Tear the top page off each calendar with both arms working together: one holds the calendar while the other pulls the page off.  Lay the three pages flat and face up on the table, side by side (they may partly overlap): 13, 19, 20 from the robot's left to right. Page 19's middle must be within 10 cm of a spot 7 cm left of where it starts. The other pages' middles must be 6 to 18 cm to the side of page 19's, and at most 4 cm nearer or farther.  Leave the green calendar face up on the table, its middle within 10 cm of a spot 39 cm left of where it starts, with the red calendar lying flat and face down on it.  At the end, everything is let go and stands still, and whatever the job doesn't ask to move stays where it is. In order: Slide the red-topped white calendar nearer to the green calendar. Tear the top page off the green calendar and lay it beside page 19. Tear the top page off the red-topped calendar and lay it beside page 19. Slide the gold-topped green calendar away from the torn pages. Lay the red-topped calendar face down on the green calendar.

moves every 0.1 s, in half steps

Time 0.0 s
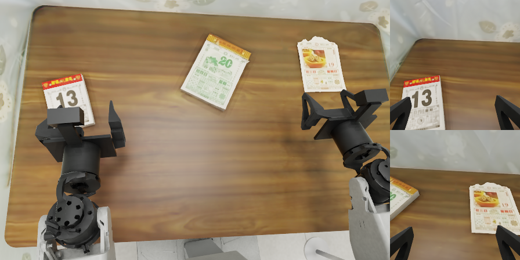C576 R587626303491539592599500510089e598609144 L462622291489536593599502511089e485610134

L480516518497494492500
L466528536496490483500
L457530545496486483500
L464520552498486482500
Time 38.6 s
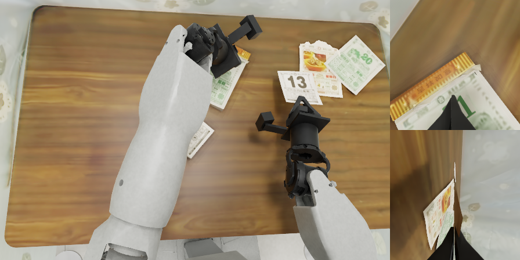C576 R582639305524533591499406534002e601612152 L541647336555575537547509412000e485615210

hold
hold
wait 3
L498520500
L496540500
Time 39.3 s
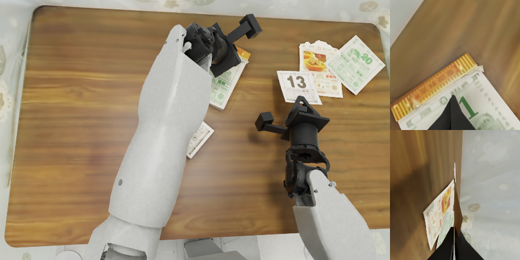C576 R582639305523533592499406534002e601612151 L541648336555574539547511413000e485615210

L494544495
Re484500496 L495538491
Re480500496 L495532489e487502492
L495528491e485502494
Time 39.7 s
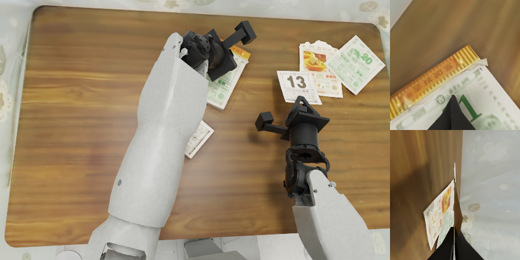C576 R582639305524533591499406534002e599612151 L540652336555574539548510413000e485615210

R497504524496502500499 L489534491
R494508550494502499499 L487538488
R493504564496500500499 L462536502
R495494562498500500499 L434536515496494504500
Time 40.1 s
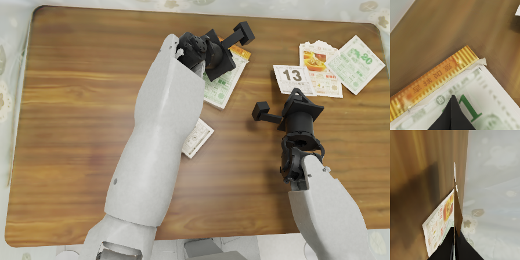C576 R581642313524537590499408538002e597615159 L540652337559571539546510412000e483615210

R495498546 L423536520495490507500
R495502544498500500499 L407536524497486510500
R495506546496500500499 L405536521495486509500
R495504542 L416538517495488509500
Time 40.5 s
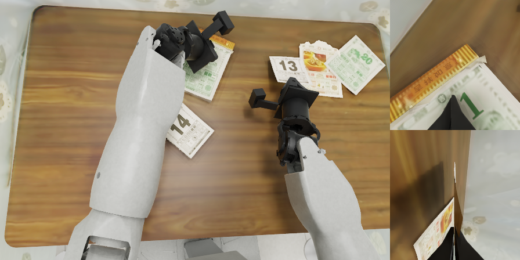C576 R580644320524539589499409541002e596617167 L528652343557571542551511414000e479614213

R496500538498500500499 L414538510495488509500
R497510530 L407536506493484507500
R497512524 L413538500493484507500
R500518514 L412538492493482507500
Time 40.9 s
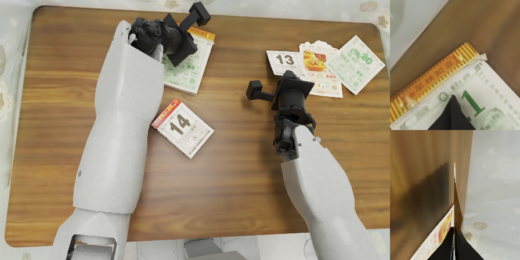C576 R579646325525541588498409542002e595618172 L516652347553571546556511418000e475613214

R499520508 L413538484493482505500
R500522504 L422538479493482505500
R500514500496500502514e506500505 L418538477493482505500
R500504500496500504509e507500505 L415538472491480505500
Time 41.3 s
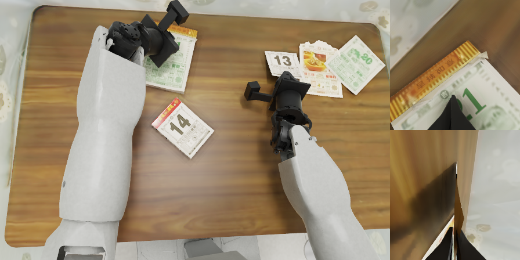C576 R579649325524541588499410543007e594618173 L502652347548571552565511425000e472614210

R500500500498500504505 L421538471491480505500
R500502496491502507507 L419538473491480507500
R499510490483504512508 L415538470491478505500
R497508490483504512505 L421538471491480505500
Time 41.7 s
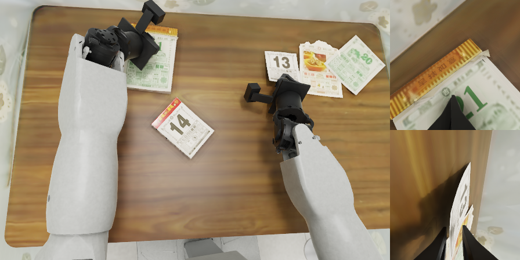C576 R579652323523551583504414551017e595618173 L488652345541571557574511434000e470615205

R499506492483502512510 L419538469493480505500e480506466
R495508489478502516509 L417538466491478505500
R497504492482504514505 L421538467491480505500
R497498490489502511500 L420538463491478505500
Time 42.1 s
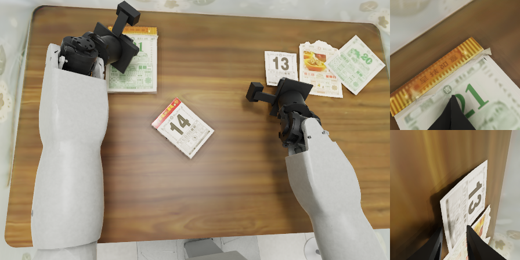C576 R579654321520563575512422562026e595619174 L477652343535571561581511442000e468616202

R494500483491502507500e505500494 L420538459491476505500
R496500485495502506500 L434538460492480503500
R496500479 L438538457492480503500
R495498473 L431538450490476503500
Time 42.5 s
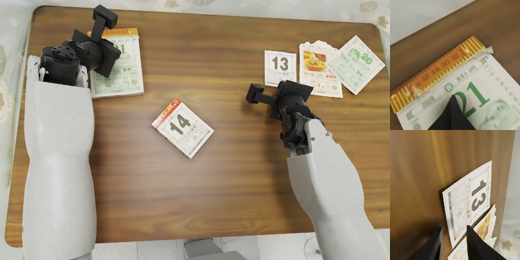C576 R578654317518566573516425564026e595618173 L463652340525571566588512455000e468617197

R495498477 L443538451490480501500
R495500489 L443538449490480501500
L438536445492476501500
L447538450492480503500e528508467
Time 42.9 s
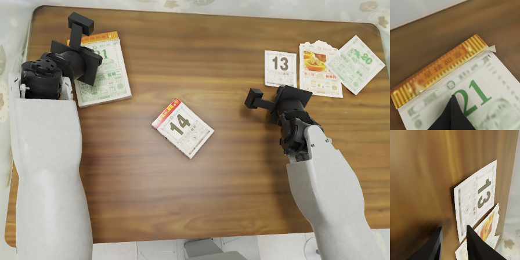C576 R577654315518567572516426565026e595618171 L452652334516571569594511467000e470618191

R502496502 L452538448490480501500e529506471
L451536450490478501500
L453538450490480501500
L472524465490488501500
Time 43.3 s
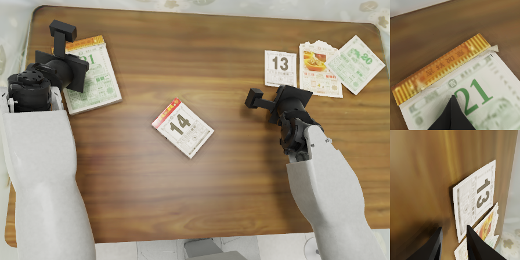C576 R577654315518567572516425565026e595618171 L444652329509571570597511477000e473619188

L484512478490494501500
L491506487492496503500
L495500491494498501500e517500506
L496496496e521500508
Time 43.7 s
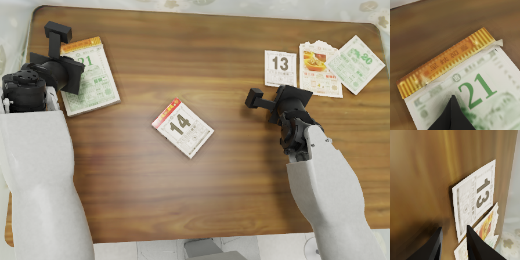C576 R577654315518567572516425565026e595618171 L441652327506574567597511479000e473619188

L500492502
L507494505
L504492502
L502490498
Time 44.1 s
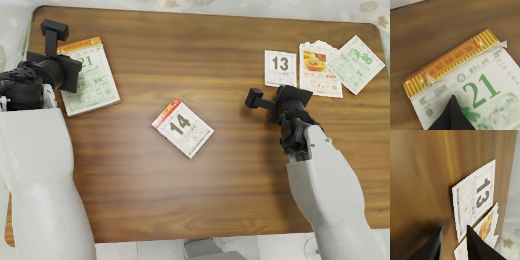C576 R577654315518567572516425565026e595618171 L441651328506575566597511480000e475619190

L502488498e519500506
L502494498e519500506
L506498503
L508502501
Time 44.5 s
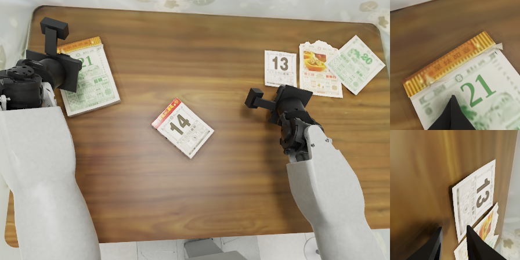C576 R577654315518567572516425565026e595618170 L442650327506575566597510479000e477619190

hold
hold
R496474485 L518488486
R491450471500498500500 L533478474
R490442467 L536476470502502500500
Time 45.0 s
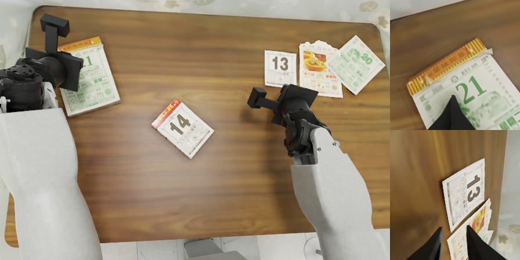C576 R576647312517566573516425564026e595617168 L445644326506574568597511479000e479619188

R479462475501488510500 L536498466
R473476487504480519500 L532512463500502500500e538504466
R470484497505474523500 L534514464500504498500e540502464
R472490503505474525500 L542510465502504496500
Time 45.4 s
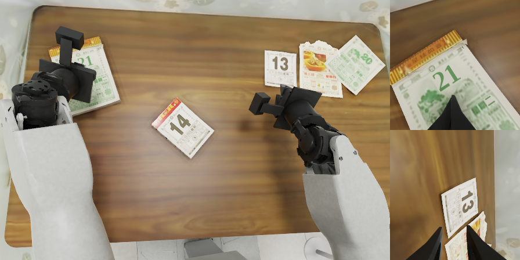C576 R570642310497566575517426565026e599616165 L452645320508573568597511477000e484620182

R467492504505472525500 L536506466502504498500
R467492504505472525500 L534508466502504498500
R467492504505472527495 L532510465502502498500
R467492506505474527495 L536508466502502498500
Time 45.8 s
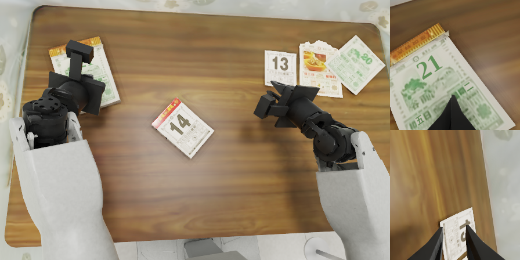C576 R562639311469559574519427566023e603616165 L457646314509572569596511476000e488620175

R467494506505474525495 L540508466502504498500
R467494506505472525500 L536506468504504498500
R469490509507472525500 L532508467e505496454
R471490511507474525500 L534508466502504498500e499496452
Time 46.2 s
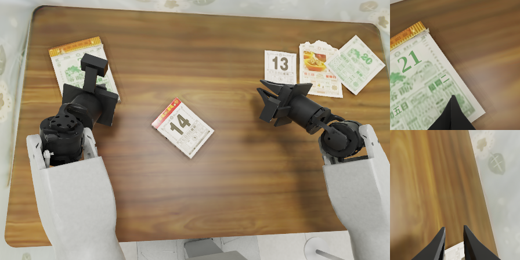C576 R554637312444548568519428567020e606616169 L465646309512569571596510474000e492619167

R469492509505474525495 L536508464502506498500
R467492508503474525495 L526508463
R469494509502476522495 L530508465502502500500
R469496509500478520500 L536508466502504498500e499492454
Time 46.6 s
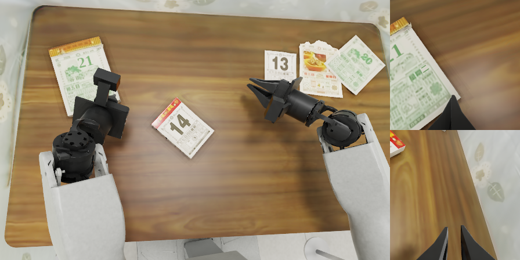C576 R547636313426535557520431569013e608617175 L471646303514568572595511472000e494618160

R465500506494480515500 L538508466502504498500e491492453
R463500506492480513500 L530508463502504500500
R459500503489482511500 L524508464502504502500
R461504504487486509500 L530508465
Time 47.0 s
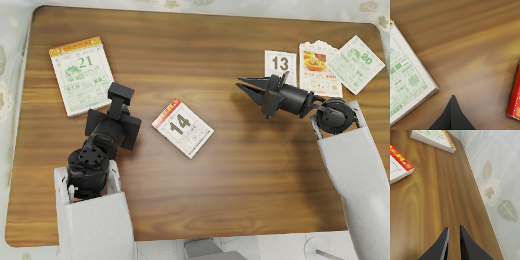C576 R540636313416532544516437576013e608618182 L477647297516566573595511470000e494616152

R460508501483488504500 L534506466502504498500e491488455
R458512499478488502500e499502540 L534506466e487488454
R458512499476490497495e499502542 L530508463502504500500
R460512501475490493495 L524508464502504502500
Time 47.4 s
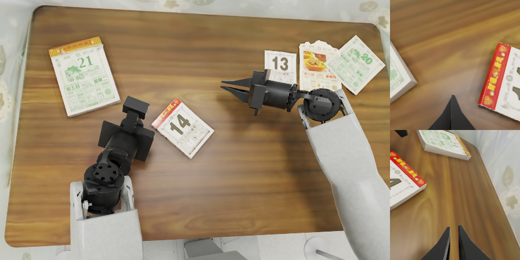C576 R531639311413539530509451587007e607619190 L484647292518564574594511468000e493614144

R462514500471492491500 L530506465502504500500
R458516499469494490500 L534506466502504498500e487486456
R454516497469494490500 L534506466e481484458
R450516496469494488500 L530508463502504500500
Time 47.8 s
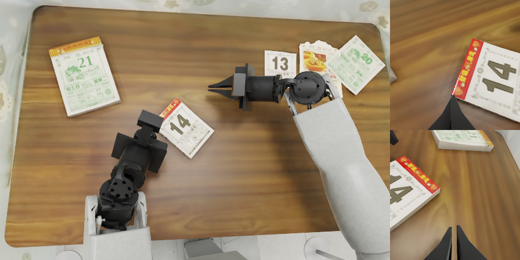C576 R524644310416551516501472596005e604619198 L491647286521562575593510465000e492611137

R458514499473496489500 L513506477
R466510502477496491500 L506506487
R472510501481496494500 L500504496e478500496
R484506502490498497500 Le474500497
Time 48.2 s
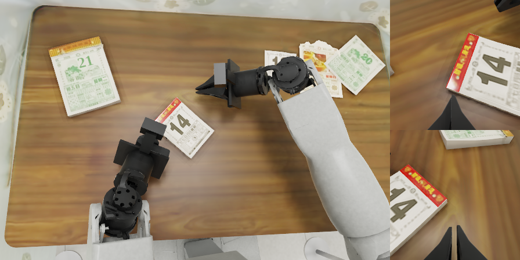C576 R518646309418558505497487599005e600618205 L493648284521562576593511466000e491610134

R486504500492498497494
R486508496491498495494 L496502498
R484510496489498495500
R482504500490498497500
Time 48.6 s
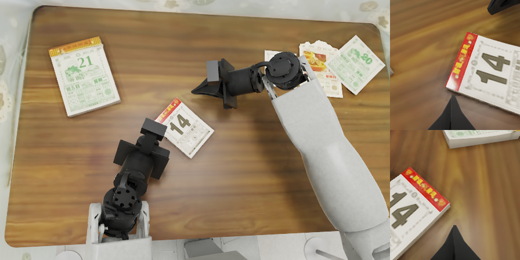C576 R515648309420560500495494600000e598618207 L492648284521562576593512465000e489610134

R484504500490498497500 Le482500500
R484506498491498495500 Le480500500
R488506499492498497500
R494502501
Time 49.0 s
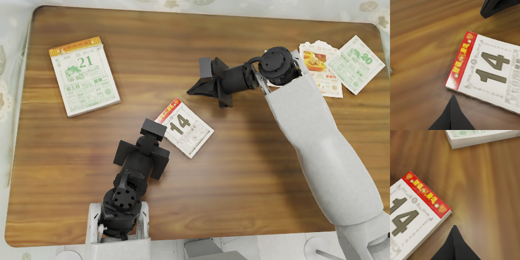C576 R513649309422562496494499600000e596618210 L492648283521562575593511465000e487610134

hold
hold
hold
R495520493 L495518507
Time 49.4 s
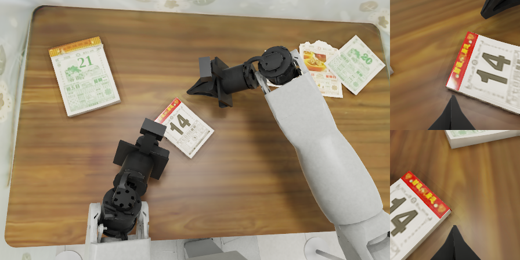C576 R513649309422562496494500600000e596618210 L492648283521562576593511465000e487610134

R487536488 L490538513
R484538484 L494540513
R484530482 L499530512
R484520482 L508516515
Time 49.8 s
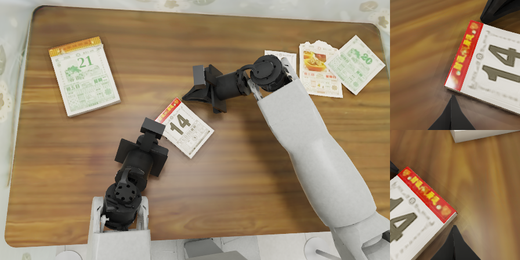C576 R510655306421562495494500600000e595618209 L491655286521563575593511465000e487611137

R484512482 L516506520
R480504478 L517500524e496508520
R477502473 L524502523e496508522
R479484471500498502500 L522484515
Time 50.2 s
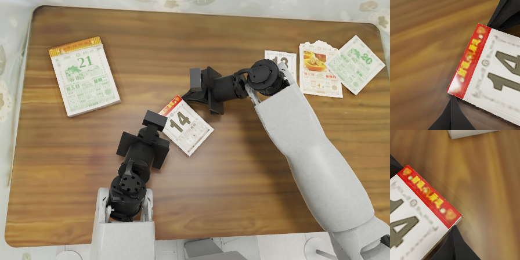C576 R510656307423564500498497600000e594618207 L491655290517563576594514468000e487613140

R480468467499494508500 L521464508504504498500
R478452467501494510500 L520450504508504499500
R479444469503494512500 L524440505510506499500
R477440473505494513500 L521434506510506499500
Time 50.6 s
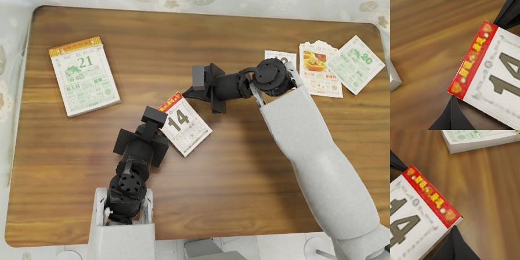C576 R510647306421561504499492600000e594619204 L490648290514562577593518469000e485613140

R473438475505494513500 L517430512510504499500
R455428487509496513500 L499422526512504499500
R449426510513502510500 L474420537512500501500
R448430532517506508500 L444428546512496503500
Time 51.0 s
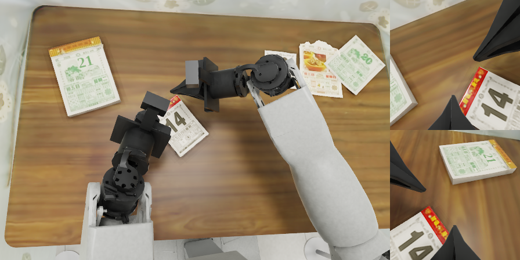C576 R501634305417555506498486599000e591619204 L490633295516556582593519469000e484614143

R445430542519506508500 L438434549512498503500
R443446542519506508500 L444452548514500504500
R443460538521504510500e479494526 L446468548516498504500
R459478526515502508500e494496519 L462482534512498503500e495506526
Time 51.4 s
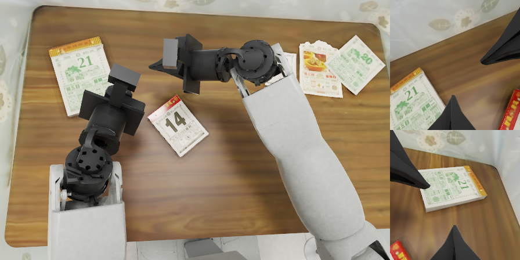C576 R490624313414548517504473596000e584618208 L478623305513548587593525472000e479616151

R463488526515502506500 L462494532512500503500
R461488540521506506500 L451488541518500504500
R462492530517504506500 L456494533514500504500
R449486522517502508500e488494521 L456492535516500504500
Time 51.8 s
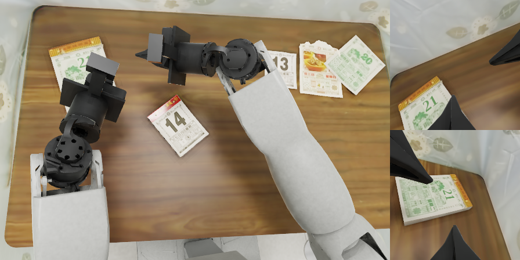C576 R484623319413543524508463592000e582617211 L470622311512541591592529475000e477617155

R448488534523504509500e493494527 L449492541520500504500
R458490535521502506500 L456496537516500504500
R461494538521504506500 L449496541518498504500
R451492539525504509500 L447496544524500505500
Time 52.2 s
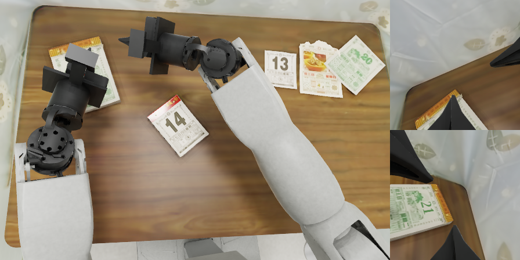C576 R476621326412533533513449585000e580616215 L461620318511528595592534479000e474618160

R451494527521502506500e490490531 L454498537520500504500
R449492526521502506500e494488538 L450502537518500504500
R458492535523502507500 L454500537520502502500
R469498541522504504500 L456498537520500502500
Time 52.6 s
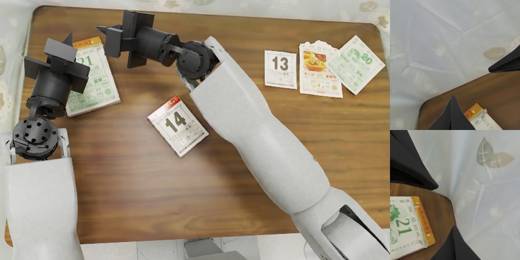C576 R465620333411521541518435574000e576614222 L450619327511512599591540485000e471618167

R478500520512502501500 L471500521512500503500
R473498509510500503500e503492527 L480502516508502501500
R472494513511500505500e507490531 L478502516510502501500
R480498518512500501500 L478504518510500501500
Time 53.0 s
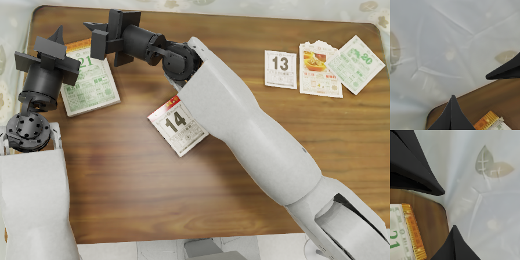C576 R458620334411516542520430569000e575612226 L446619330512505599590542487000e469619171

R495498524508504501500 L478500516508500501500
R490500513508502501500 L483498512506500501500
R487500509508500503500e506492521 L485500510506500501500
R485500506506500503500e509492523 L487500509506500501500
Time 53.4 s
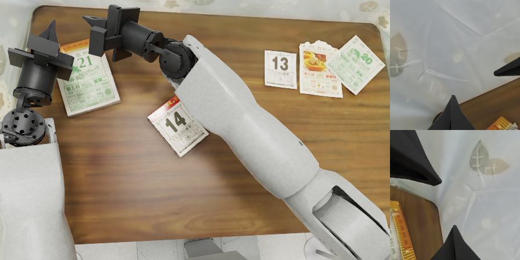C576 R457621338412514545522427565000e575611229 L443619333511501599590543489000e468619174

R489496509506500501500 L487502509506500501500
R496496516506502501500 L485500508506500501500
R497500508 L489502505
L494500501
